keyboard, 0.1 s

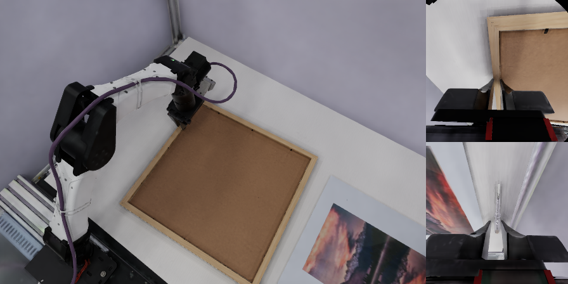R 570 741 -103, 4 100 6, 83 0 -55, 26. L -94 730 436, 3 98 19, 83 8 -55, 16. Camera 756, 0 89 45, 100 0 0

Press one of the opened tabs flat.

R> a8 r6 w10 i1 L> x16
